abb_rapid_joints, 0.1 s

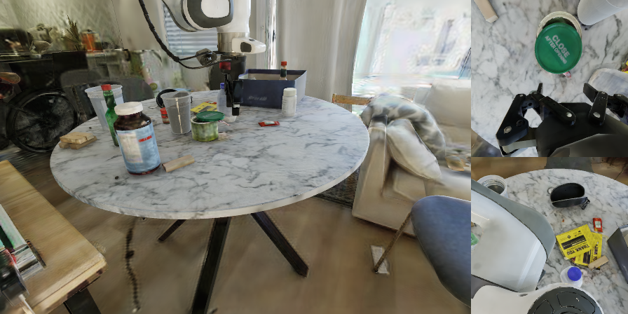R joints -13 37 -7 -97 8 131 16, 634 -203 71, -4 5 -100, 65 76 2, 88. Camera 82 -643 284, 69 55 -47, 60 -80 -4
MoveAbsJ [-12.5,36.8,-6.7,-96.6,8.3,130.9,16.4], vmax, fine, tool0;
g_MoveTo 88.0;

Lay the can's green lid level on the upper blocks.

MoveAbsJ [-11.6,33.5,-7.7,-103.7,7.3,134.3,17.7], vmax, fine, tool0;
g_MoveTo 87.5;
